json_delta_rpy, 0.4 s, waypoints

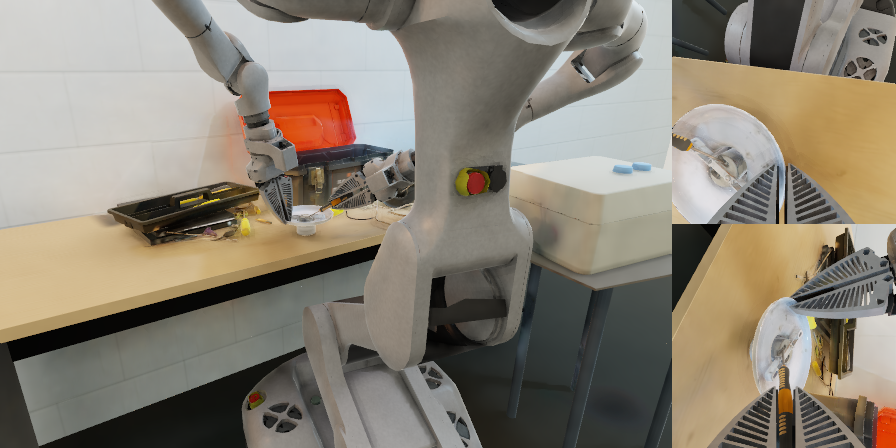R 496 -9 85, 64 58 -51, 39 33 86, 14. L 498 126 58, 8 -23 -97, -34 91 -24, 6. Camera -496 372 406, 88 -34 -34, -36 -93 0

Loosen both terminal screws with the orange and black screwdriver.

{"right": {"position": {"x": 0.0, "y": -0.7, "z": -0.1}, "rotation": {"roll": -3.4, "pitch": -9.5, "yaw": 5.7}, "grip": 0.00}, "left": {"position": {"x": 0.1, "y": -0.2, "z": 0.1}, "rotation": {"roll": -0.1, "pitch": -0.1, "yaw": 0.1}, "grip": 0.00}}
